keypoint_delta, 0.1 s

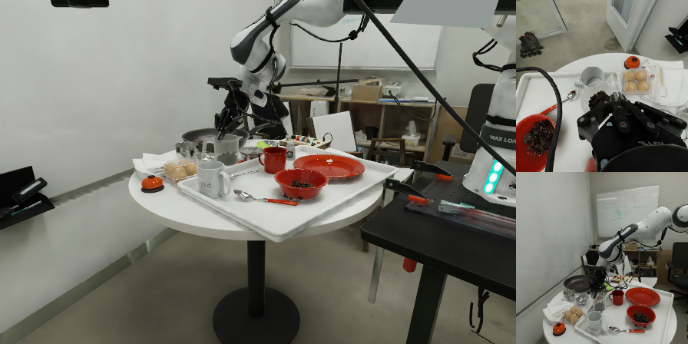R -128 255 1001, -43 79 -43, -68 4 73, 6. Camera 408, 0 35 94, 100 0 0

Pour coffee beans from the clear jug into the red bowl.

R505493499496498499505499490
